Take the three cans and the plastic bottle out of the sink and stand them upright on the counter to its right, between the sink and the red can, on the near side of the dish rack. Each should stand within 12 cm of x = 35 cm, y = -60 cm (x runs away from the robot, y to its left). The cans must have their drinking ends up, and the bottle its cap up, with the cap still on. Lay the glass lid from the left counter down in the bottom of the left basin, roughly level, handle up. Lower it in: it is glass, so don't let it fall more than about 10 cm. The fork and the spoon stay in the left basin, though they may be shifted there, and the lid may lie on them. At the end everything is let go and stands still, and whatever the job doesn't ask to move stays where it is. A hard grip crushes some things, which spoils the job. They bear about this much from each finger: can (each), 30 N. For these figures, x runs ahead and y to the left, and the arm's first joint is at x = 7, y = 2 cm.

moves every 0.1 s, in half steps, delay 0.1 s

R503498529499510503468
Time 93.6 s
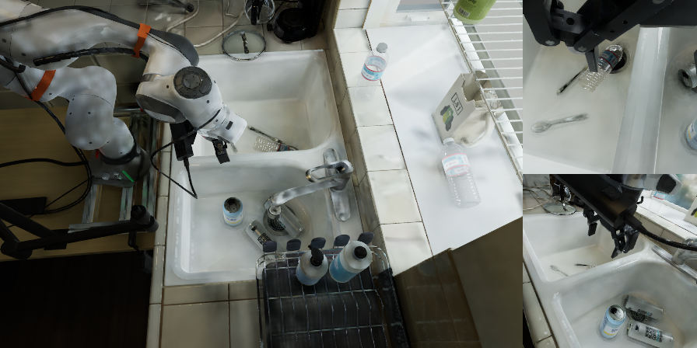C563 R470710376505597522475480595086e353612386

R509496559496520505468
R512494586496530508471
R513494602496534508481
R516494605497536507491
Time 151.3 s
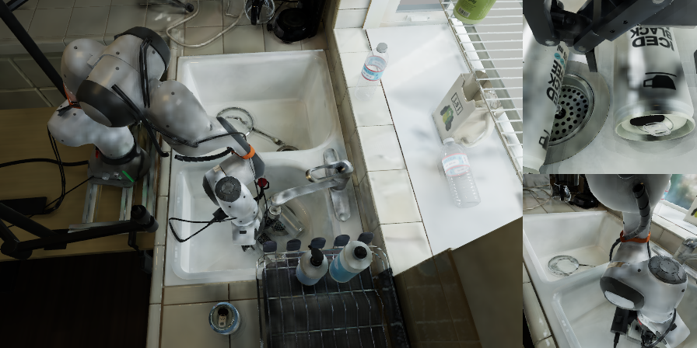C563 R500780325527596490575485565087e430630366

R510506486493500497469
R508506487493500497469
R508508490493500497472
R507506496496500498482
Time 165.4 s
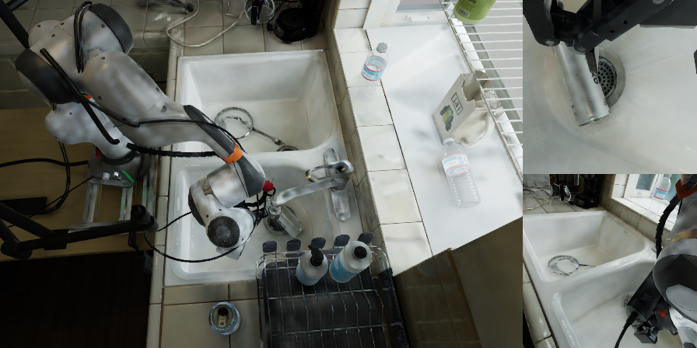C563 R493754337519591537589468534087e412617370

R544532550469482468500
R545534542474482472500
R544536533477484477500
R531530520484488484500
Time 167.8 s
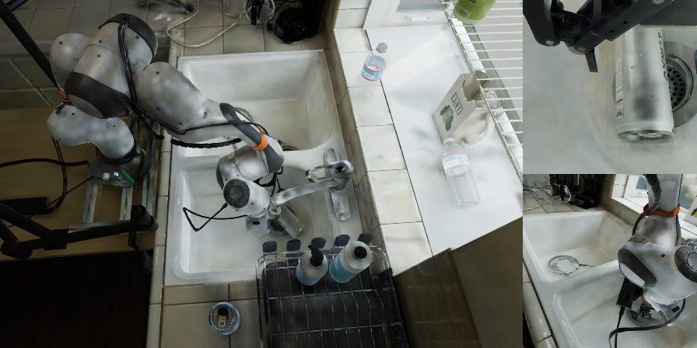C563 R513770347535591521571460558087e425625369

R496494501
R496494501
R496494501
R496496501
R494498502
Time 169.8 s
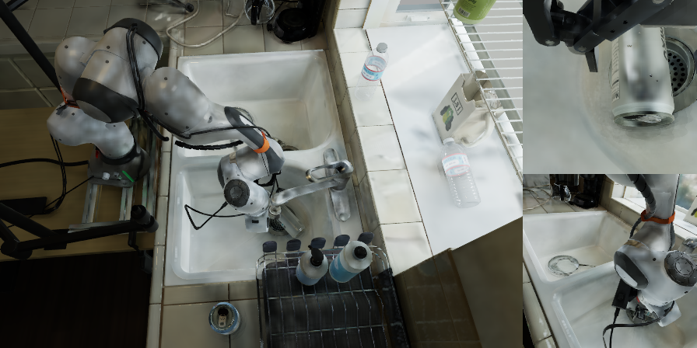C563 R512777350533592522571460558087e428627368

R527530494
R526520492
R524516493
R522514493498500497464
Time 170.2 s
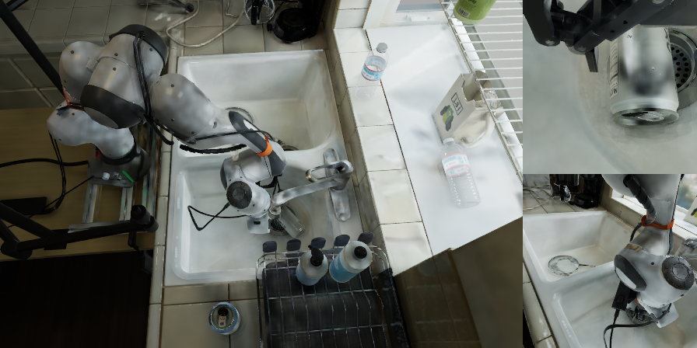C563 R514779350534592522571460559086e431630366

R517514496498500497464
R511512498501500497467
R505508497502500499477
R501502494502500499487
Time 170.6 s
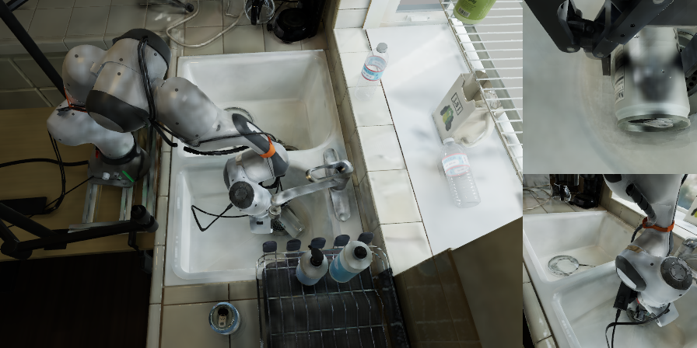C563 R516780349535591521570459559053e432632365

R499498496
R496498501
R498498504
R485452503503502501500
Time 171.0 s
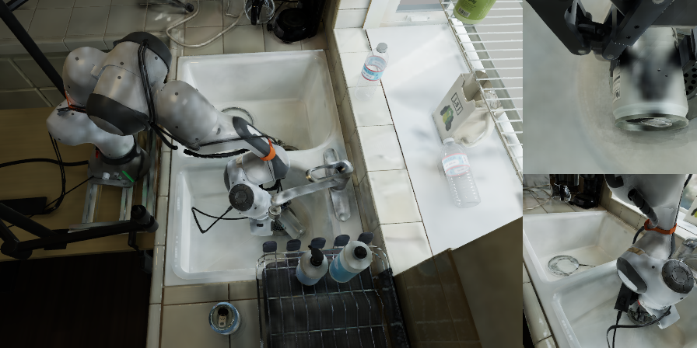C563 R516781348535591521570459558051e431631365

R472408502506506501500
R433378497515514504500
R393360495526524509500
R395390498524520510500
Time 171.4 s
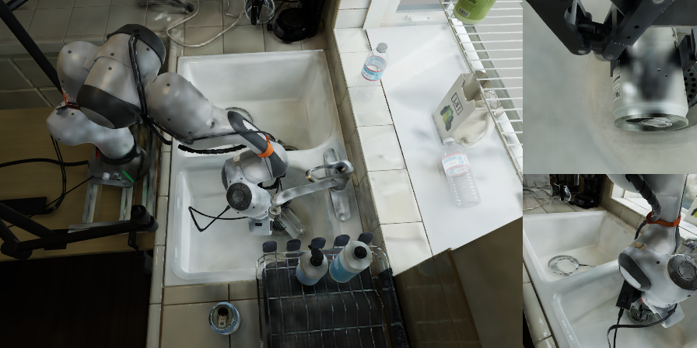C563 R513771347537590524572456553051e426626367

R416424504516514509500
R442460515508506509500
R464482522506504508500
R474492522506502508500
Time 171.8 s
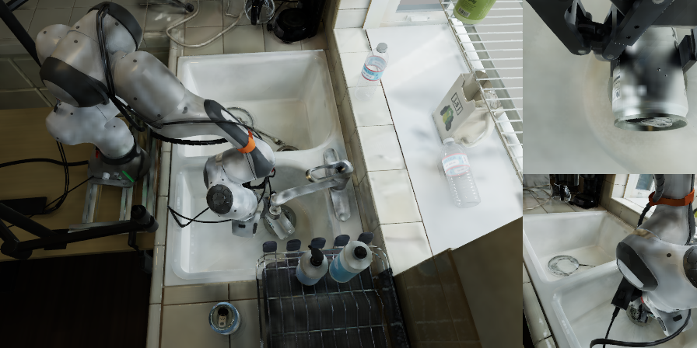C563 R505762345537589526576455547051e417619371

R479492519504502507500
R483488514503502505500
R487486506
R494488502
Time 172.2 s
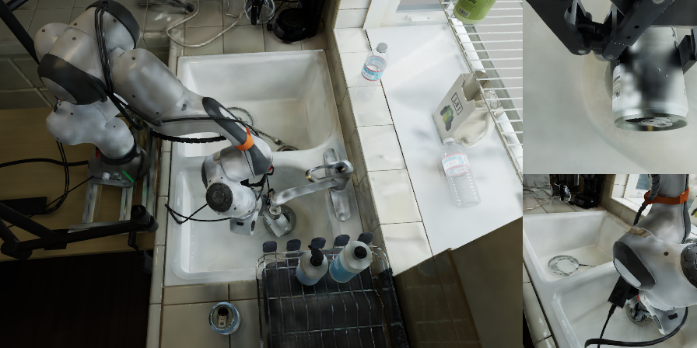C563 R503762347535590527577456546051e416618372

R497494499
hold
R502504499
R502506499
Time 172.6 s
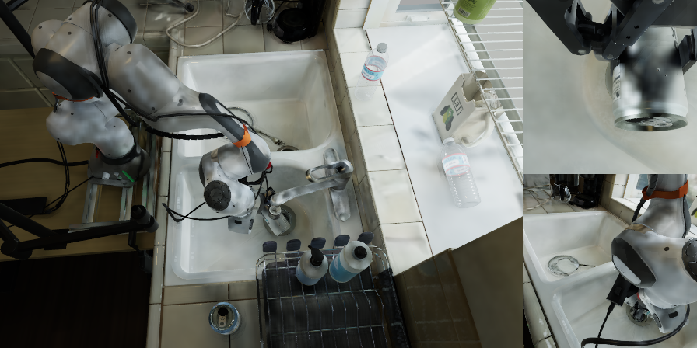C563 R502761348535590527577456546051e415617374

R503504498
R503504498
R503504498
R503504498
R503504498
R503504498
R503504498
R503504498
R503504498
R503502498
R505502497
R505500497
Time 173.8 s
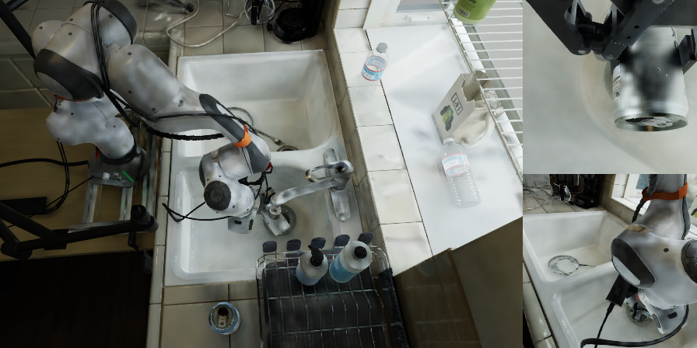C563 R502761348535590528577456546051e415617373

R503500498
hold
hold
hold
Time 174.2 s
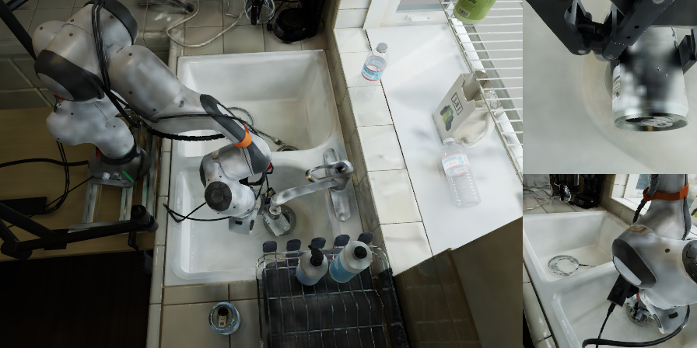C563 R503761347535590528577456546051e415617373

R478474488514504507500
R453448476527510515500
R438426465540514524500
R430408458545518528500
R430402460546518529500
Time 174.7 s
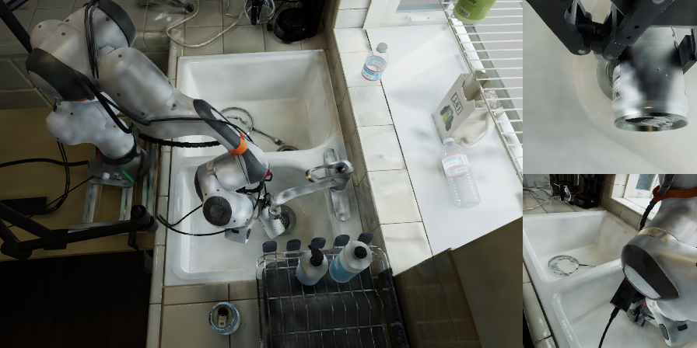C563 R495753342527586543584457534051e412617371

R433406465547518531500
R440410468546516532500
R446414466547516534500
R455416463546514536500
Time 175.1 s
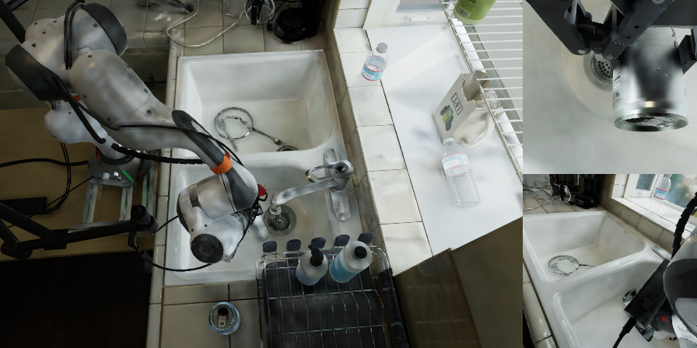C563 R485740336519577561591464518051e409617367

R464420457546512539500
R468410445546516539500
R471400435543520539500
R471386421540528531500
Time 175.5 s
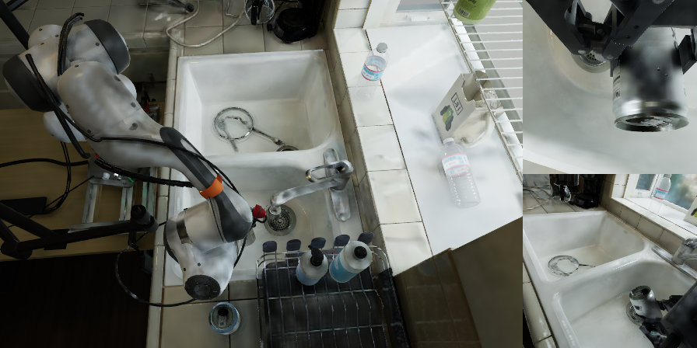C563 R478726329513565575597477503051e408619361

R467376411537536526500
R467386409532544515500
R471398411531550506500
R476420417529552500500
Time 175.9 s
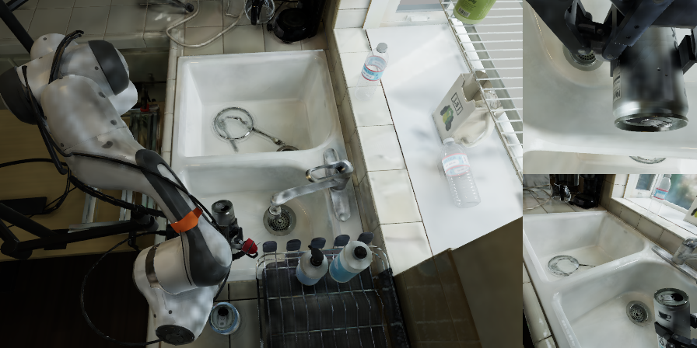C563 R472712316522556580597485483051e407621355

R479436422528552495500
R480450424526552492500
R479456422528552491500
R478460421528552488500
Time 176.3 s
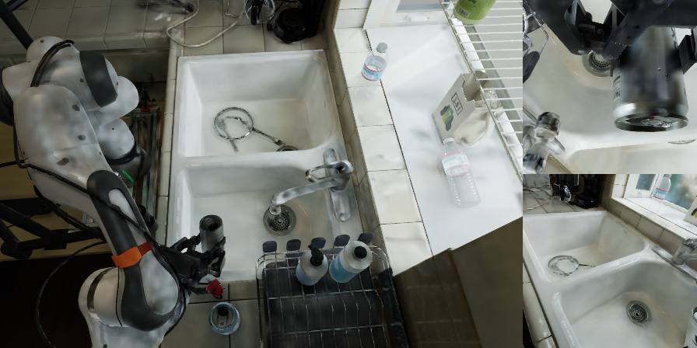C563 R467704304545547576589484457051e401622352

R478464421527554487500
R475468420527554487500
R475470423529554485500
R475472423529554485500
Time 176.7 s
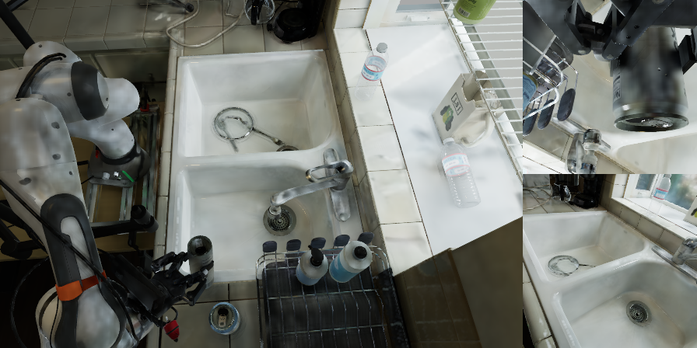C563 R462701290567536565573484434051e397623348

R474476421528554484500
R474480419528554484500
R473484417528554484500
R473494414526554485500
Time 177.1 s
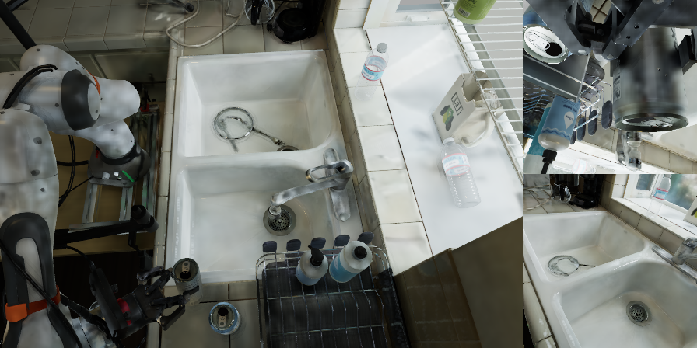C563 R456698276586521547550488414051e393624345

R473504410526556485500
R476518417525552488500
R478528428522546490500
R485530442519536492500
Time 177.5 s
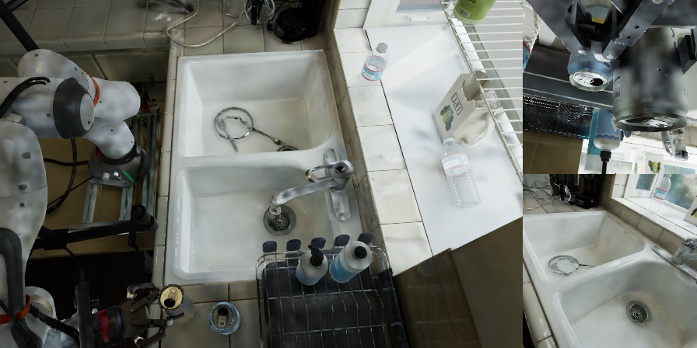C563 R451701264595512527528494404051e391626343

R491524455516528494500
R494516463514524495500
R499516474512518497500
R500518483509512499500
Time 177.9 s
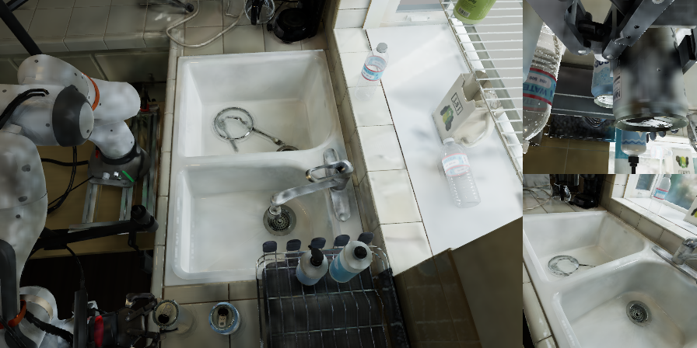C563 R450705260598509520520497402051e390627341

R502518489508510497500
R503518491506508498500
R503518491506508498500
R503518491504508499500
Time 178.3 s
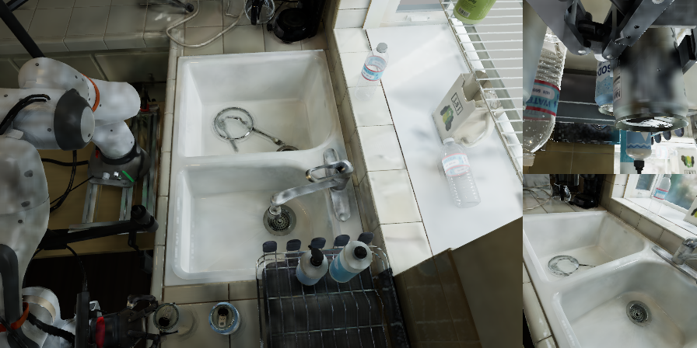C563 R450708260598509519519499402051e391628340

R503518491503508498500
R503512491502506499500
R504508492501506497500
R504504492
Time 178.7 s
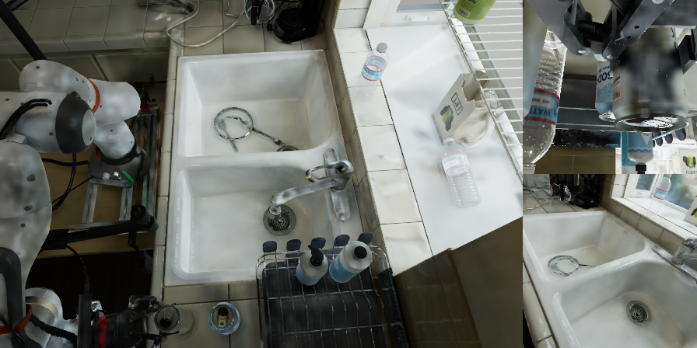C563 R450710260598508518518500402051e391629339

R503504493
R503504493
R503504493
R504504495
R502504496
R502504499
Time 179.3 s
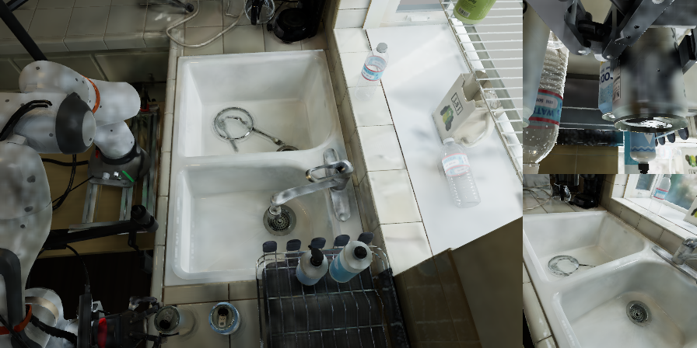C563 R450710259598507517517500401051e391630339

hold
hold
hold
hold
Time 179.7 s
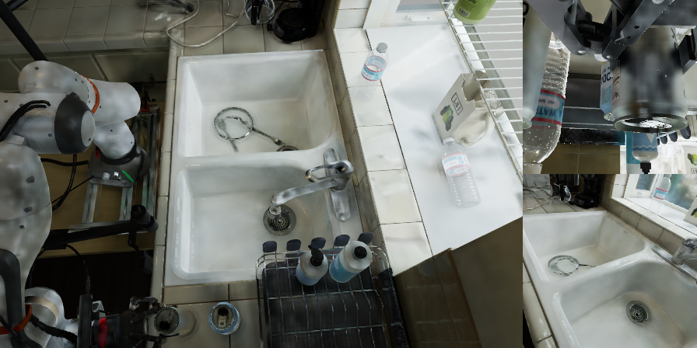C563 R450710258598507516516500401052e391630339

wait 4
R502500503501500502536
R502500503501500502536
R501498504501500502533
R501490504500498500524
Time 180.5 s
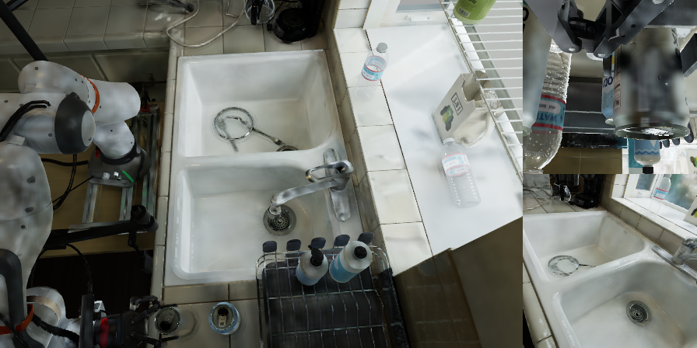C563 R450712259599508515515500401076e390629339

R462454497500498500515
R426422490500498500506
R418380490
R425348493
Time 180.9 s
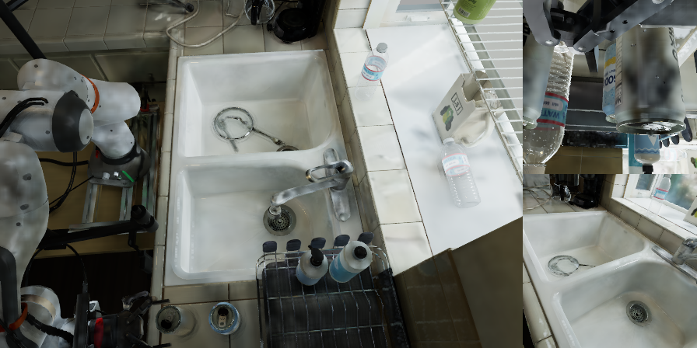C563 R443703257599508514514498401087e388626342

R453358498
R477384506504494499500
R493430512506494501500
R498464511507492500500
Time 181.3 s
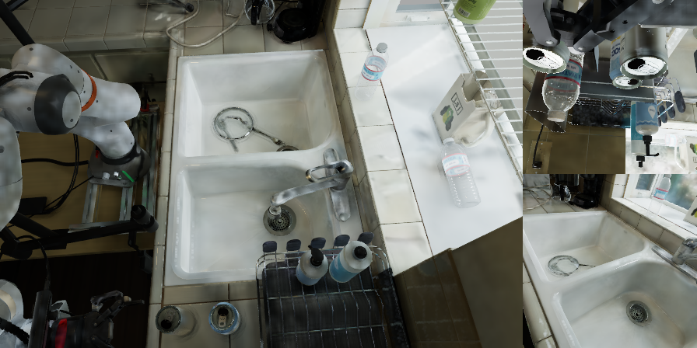C563 R439688256599508513513496401087e385622347

R497486509509494499500
R497494509509494499500
R497494509509494499500
R497494509507494500500
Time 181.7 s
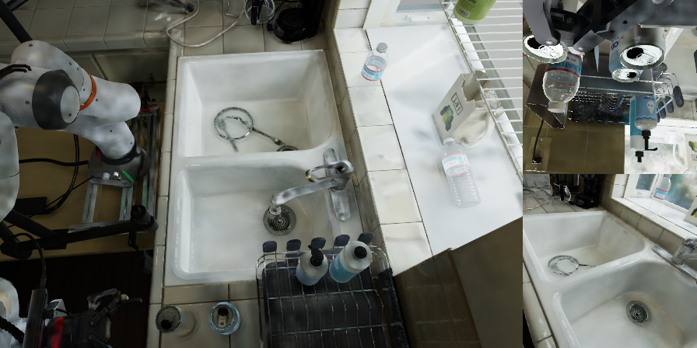C563 R439687256599508513514497401087e385621348

R496496505507494500500
R496498501
R496498498
R498500494
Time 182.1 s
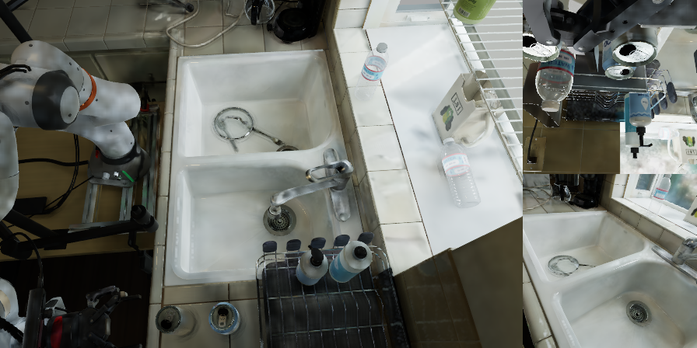C563 R439686258598507516516500401087e385621348

R501502494
R502502496
hold
hold
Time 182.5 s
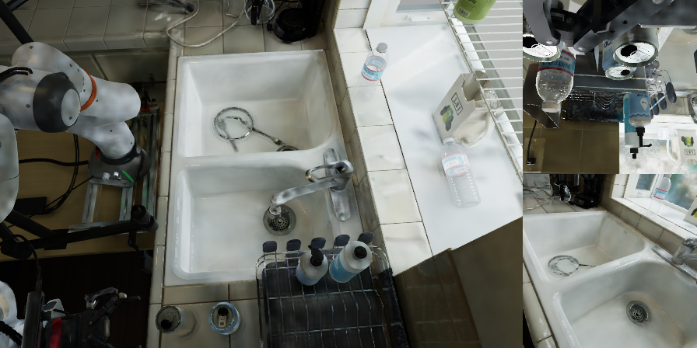C563 R439686257598508516516501401087e385622347

hold
hold
hold
hold
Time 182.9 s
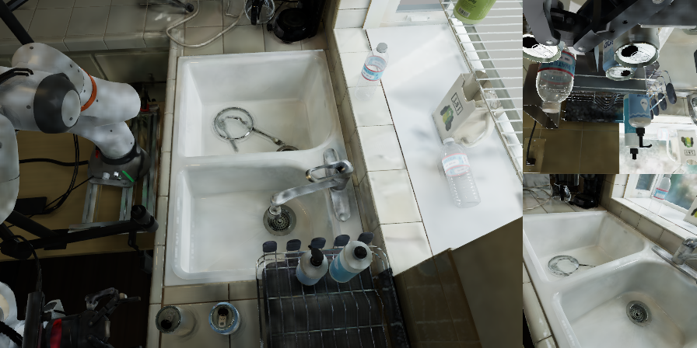C563 R439686257598508516516501401087e385622347

hold
hold
hold
hold
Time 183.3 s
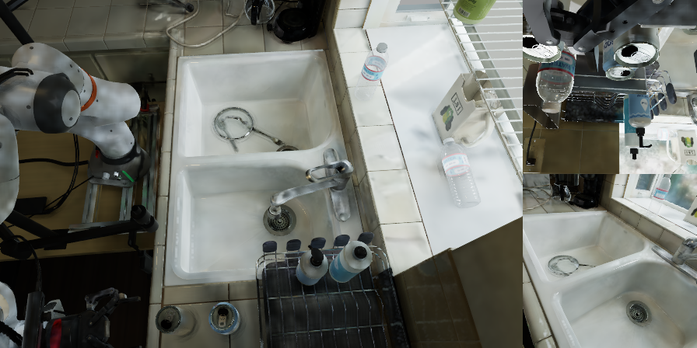C563 R439686257598508516516501401087e385622347

hold
hold
hold
hold
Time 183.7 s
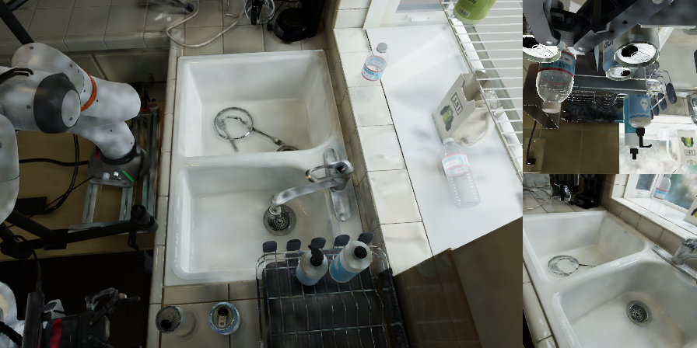C563 R439686257598508516516501401087e385622347

done
